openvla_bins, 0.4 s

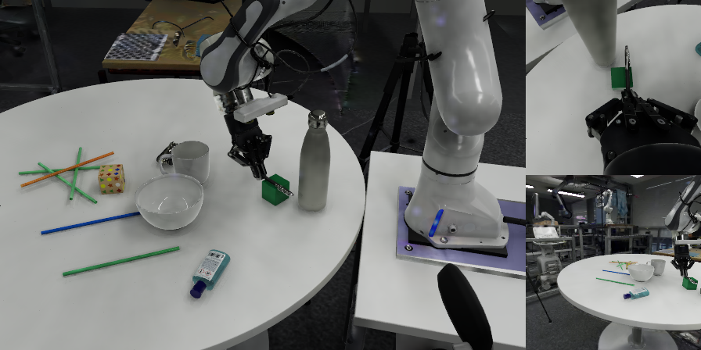R -7 -2 1265, 33 92 19, -75 38 -54, 7. Camera 775, 0 -82 -57

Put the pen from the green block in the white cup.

108 89 112 143 127 139 0
